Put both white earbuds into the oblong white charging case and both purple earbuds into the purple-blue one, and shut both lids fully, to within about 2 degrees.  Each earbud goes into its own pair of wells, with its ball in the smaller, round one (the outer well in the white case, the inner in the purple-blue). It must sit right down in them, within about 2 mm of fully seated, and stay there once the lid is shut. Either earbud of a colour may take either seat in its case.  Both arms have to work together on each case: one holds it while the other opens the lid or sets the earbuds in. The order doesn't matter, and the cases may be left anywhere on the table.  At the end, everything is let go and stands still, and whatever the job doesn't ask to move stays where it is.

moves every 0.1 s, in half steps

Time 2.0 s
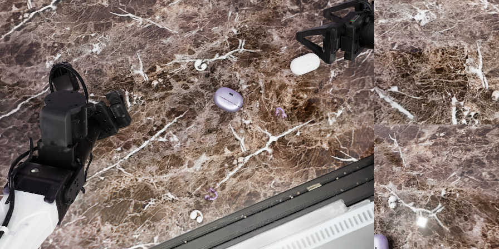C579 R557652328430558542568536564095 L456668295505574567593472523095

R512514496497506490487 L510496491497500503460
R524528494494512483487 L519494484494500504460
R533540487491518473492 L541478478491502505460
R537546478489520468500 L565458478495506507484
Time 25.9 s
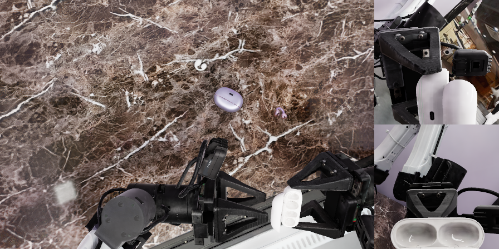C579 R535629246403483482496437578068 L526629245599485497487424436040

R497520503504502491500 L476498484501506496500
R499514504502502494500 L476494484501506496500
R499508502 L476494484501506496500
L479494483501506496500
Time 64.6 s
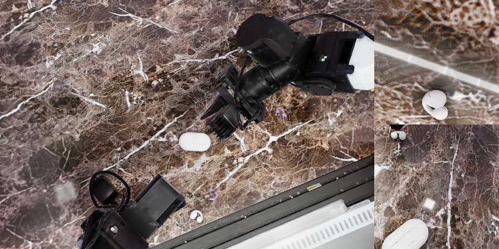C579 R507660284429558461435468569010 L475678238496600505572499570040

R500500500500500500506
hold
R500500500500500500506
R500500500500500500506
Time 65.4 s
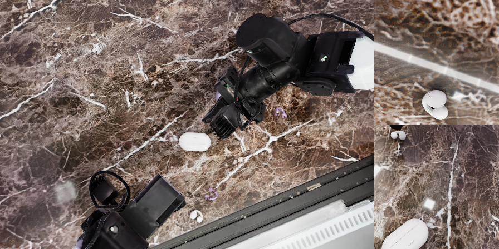C579 R507660284429558461435468569001 L475678238496600505572499570040

R500500500500500500506
hold
R500500500500500500506
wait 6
R508512497501494492540 L492490510501502507500
R514522493502490484540 L483478517504504512500
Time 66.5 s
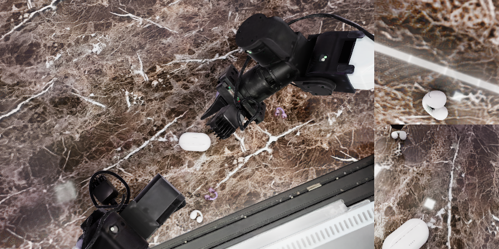C579 R507660284430559460434468568025 L475678238495600506572499570040

R512530492507484477540 L474456537510504517500
R510540491509478473540 L473436556515506521500
R510554491509478471539 L475432563518506520500
R513570488510476465522 L476430566518508520500
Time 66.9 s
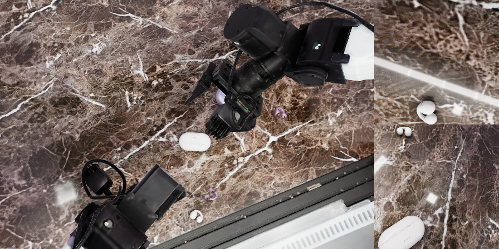C579 R506658284436564459428467561080 L473670245489599513572498569040

R519574484510474463500 L473434562517508522500
R516570483510472463500 L473432567516508524500
R516566481510470463500 L475430572518508525500
R521568480511468461500 L475430574518510525500
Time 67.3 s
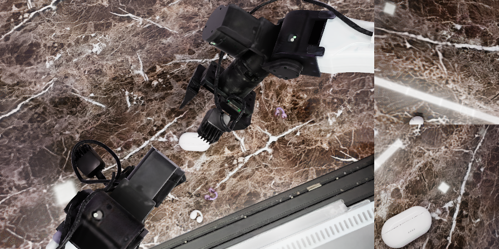C579 R505662285448573457419472551082 L470660254483596523574497568040

R523570479512468460500 L475430574518510525500
R527562481507476466500 L478450554512508520500
R530562480508476464500 L480450555512506520500
R532562480508476464500 L481448559512506520500
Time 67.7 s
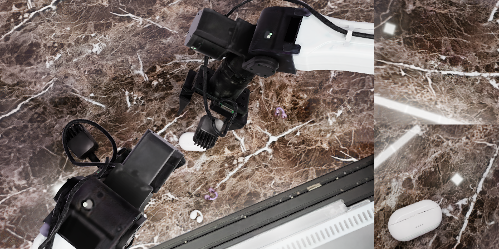C579 R504666284460581457411477540082 L468652261477592531575497566040

R522562483510472463500 L482436572517506522500
R523566481511470461500 L486430578519506518500
R529566481512470460500 L487436570517506516500
R533564481509474461500 L488446562514506514500
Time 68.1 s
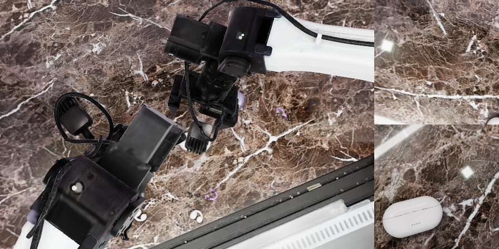C579 R502669284472587459406482527082 L467642271474588539577494564040

R537558483507478462500 L490458552512506513500
R537556483507476462500 L495466545509504510500
R535556484507476460500 L497472540507504509500
R535556482507474460500 L498476538508502507500
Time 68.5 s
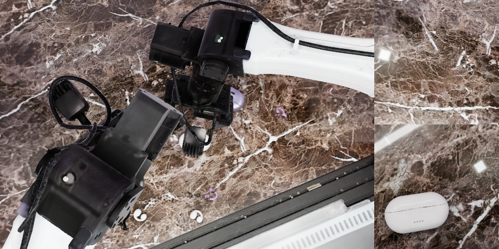C579 R501671284482591462402489518082 L467637276472586543578493563040

R540554480504480463500 L496482531506502507500
R544550481503482465500 L497490523504502506500
R543546483503484467500 L500494522503502503500
R527540485501488477500 L501494520
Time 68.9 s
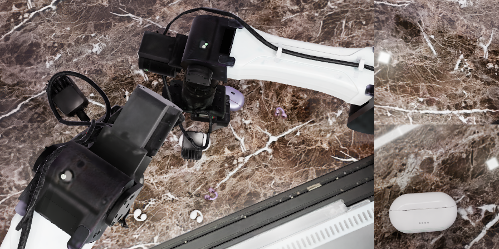C579 R501673284491593465401494511082 L467637277472585544578493562040

R522542483499492480500 L501494520
R520542482496494483500 L501494520
R517538483497496486500 L501494520
R517538485497496486500 L501494520
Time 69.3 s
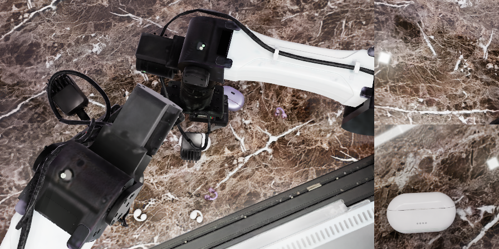C579 R501674284491593465401495510082 L467636277472585544578493562040

R519538484495496485500 L501496518
R519538484495496485500 L501496513
R519538484495496485500 L501498507
R519538484495496485500 L500496504
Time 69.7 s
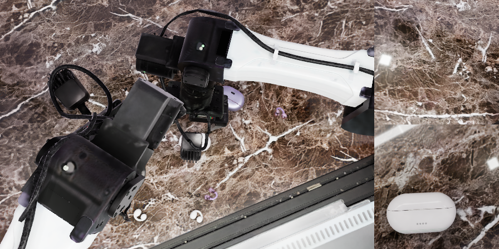C579 R501674284492593465401495509082 L467636279471585545579494562040

R519536486497496486500 L501498503
R518528488496498488500
R514516491497498490500
R510504496498500495500
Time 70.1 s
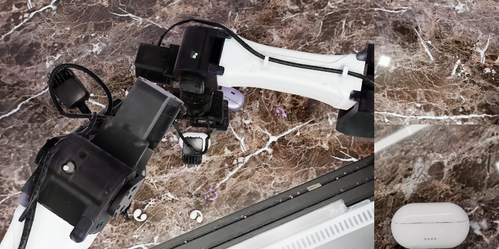C579 R502678282497593464400500508082 L467636279471584546579494562040

R507500499
hold
hold
R497494503
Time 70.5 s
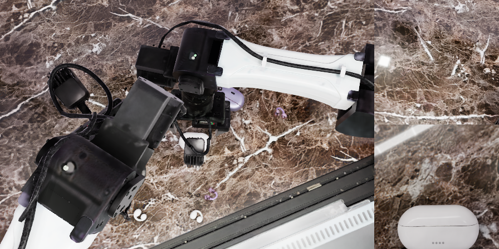C579 R503679282499593464400502508082 L467636279471584546579494562040

R495492502
R495492502
R495492502
R495492502
R495492502
R495492502
R489502500501500507500
R480512501503500510500
R483524495503500510500
R485524490503500510500
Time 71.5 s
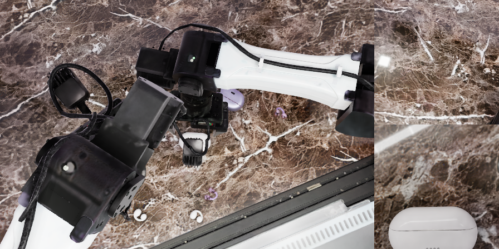C579 R503683282499593464400502508082 L467636279471584546579494562040

R490520487501500507500
R489506485503500510500
R484492487502500512500
R488490487501500509500
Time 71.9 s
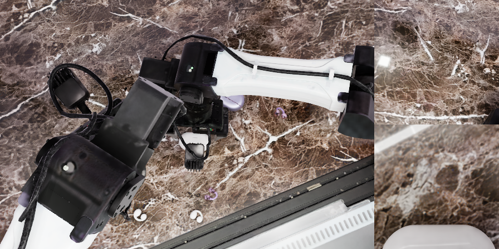C579 R503688280499593464400502507082 L467636279471584546579494562040

R487490488501502507500
R494492489
R499492487
R501490487499502502500
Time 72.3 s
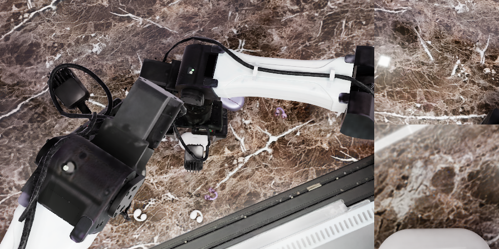C579 R503689280498593464400500507082 L467636279471584546579494562040

R501490487
R500490489
R499490491
R499490491
R499490491
R499490491500502500495
R499490491500500500495
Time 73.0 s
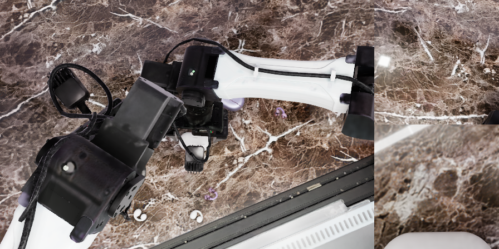C579 R503689279498593464400501507079 L467636279471584546579494562040

R497490492500500500491
R497490497499500502491
R497490501499500502491
R499490504499502502491
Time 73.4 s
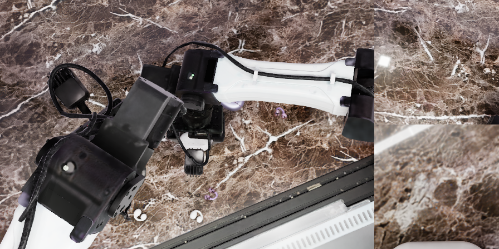C579 R503689278498593464400501507069 L467636279471584546579494562040

R499492504499500502491
R499492504500500500495
R499494504500500500495
R499496504500500500495
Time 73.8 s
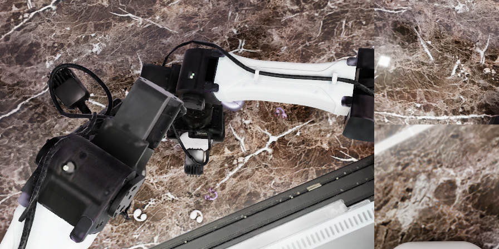C579 R503688278498593464400501507068 L467636279471584546579494562040

R499500504500500500506
hold
hold
hold
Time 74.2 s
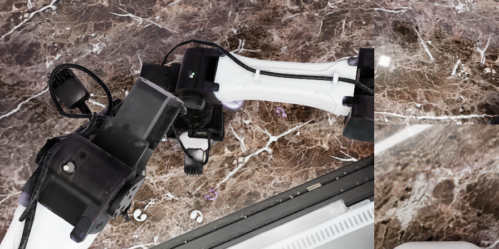C579 R503687278498593464400500507068 L467636279471584545579494562040

R500504500
R502506501
R502506501
R502506501
R501506498
R501506498
R502506501
R502506501
R510488497497500497500
R516468493496500494500
R499446493487502506500
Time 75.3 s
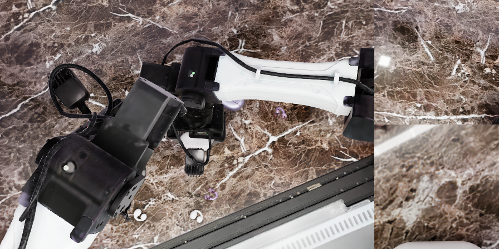C579 R503686277499593463400502507068 L467636279471584545579494562040

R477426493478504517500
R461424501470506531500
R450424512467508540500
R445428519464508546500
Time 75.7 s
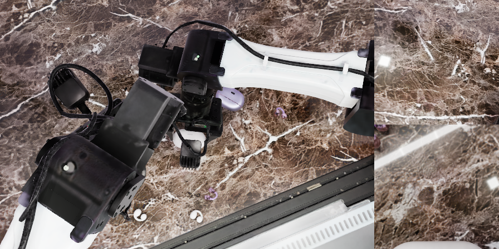C579 R499678278488587452401493512067 L467636279471584545578494562040

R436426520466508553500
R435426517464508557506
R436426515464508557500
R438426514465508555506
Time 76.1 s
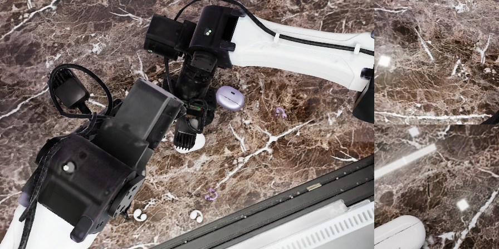C579 R492672282468573440405475520062 L467636279471584546578494562040

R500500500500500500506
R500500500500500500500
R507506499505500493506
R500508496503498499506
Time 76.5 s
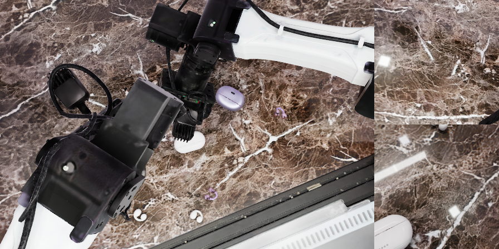C579 R491670283465570438406473522057 L467636279471584546578494562040

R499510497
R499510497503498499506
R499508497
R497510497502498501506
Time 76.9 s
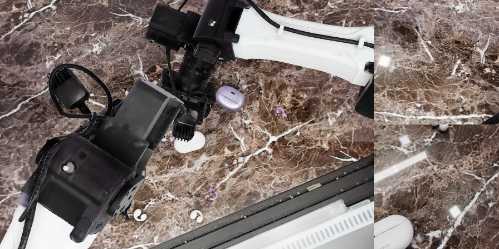C579 R491669283465570438406473522052 L467636279471584546578494562040

R499510497502500501506
R499510497
R499510497503500499506
R501510498
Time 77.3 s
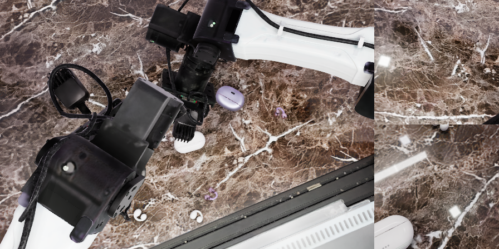C579 R491670283465570438406473522048 L467636279471584546578494562040

R501508498501500498506
R500508500501500498506
R502508501
R502506501501500498506
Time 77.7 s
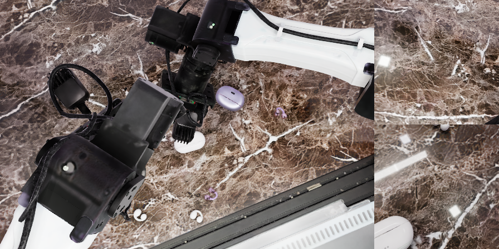C579 R491670283465571438406473522043 L467636279471584546578494562040

R502506501
R502504501501500498506
R502504501500500500506
hold
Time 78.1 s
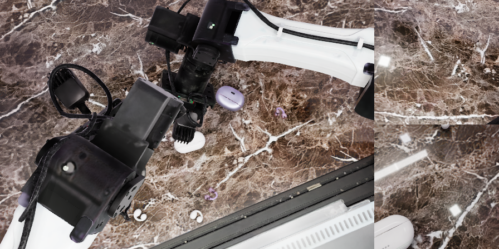C579 R491671283466571439406473522039 L467636279471584546578494562040

R500502500498500499506
hold
R497496501499500502506
R496496500501500503506
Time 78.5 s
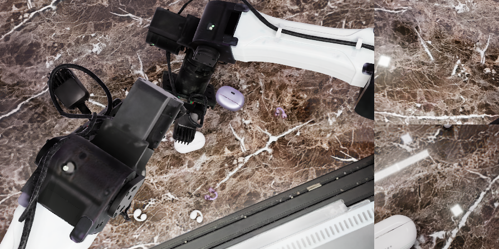C579 R492671283466571438406474522034 L467636279471584546578494562040

R495496502
R497496501499500502506
R497496501
R497496501499500502506
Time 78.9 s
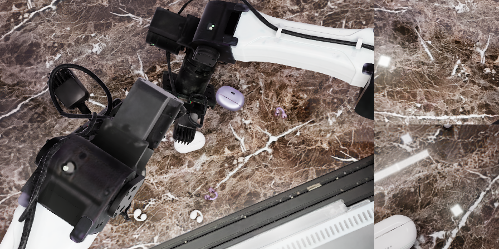C579 R492671283466571438406474522030 L467636279471584546578494562040

R497496501499500502506
hold
R498498499500500500506
R500498500
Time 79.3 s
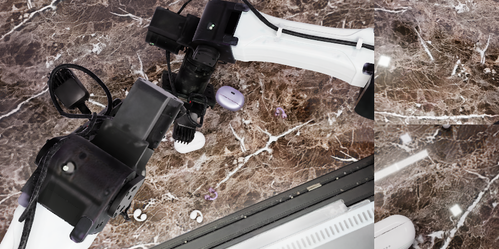C579 R491671283466571439406473522025 L467636279471584546578494562040

R500498500500500500506
R500500500500500500506
R501502498
R501502498500500500506
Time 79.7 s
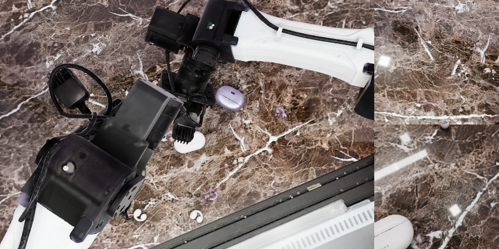C579 R491670283465571439406473521021 L467636279471584546578494562040

hold
R503502499498500499506
R503502499498500499506
hold
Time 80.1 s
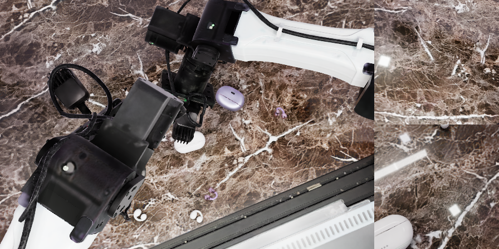C579 R491670283465571439406473521016 L467636279471584546578494562040

R503502499499500497506
hold
R503502499499500497506
R500502500500500500506
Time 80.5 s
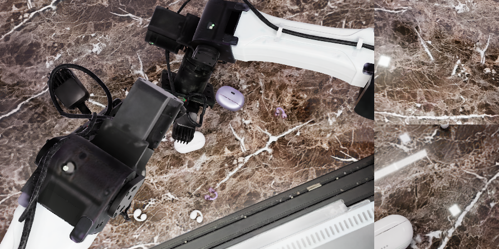C579 R491670283465571439406473521012 L467636279471584546578494562040

hold
R500502500500500500506
hold
R501502498500500500506
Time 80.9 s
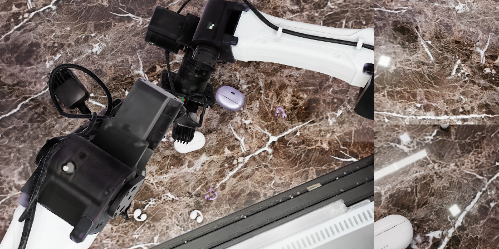C579 R491670283465571439406473521007 L467636279471584546578494562040

R500500500500500500506
hold
R503502499498500499506
hold
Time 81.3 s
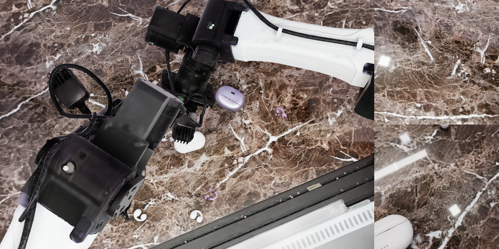C579 R491671283465571439406473521003 L467636279471584546578494562040

R502500501500500500506
R500500500500500500506
hold
R500498500500500500506
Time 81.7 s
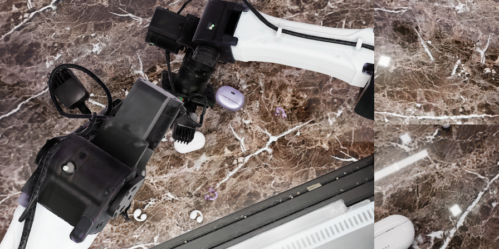C579 R491671283466571439406473522000 L467636279471584546578494562040

hold
R504508506507502494500
R506516511513506490500
R518528520523510479500
R528538526534514468500
R538540528542518461500
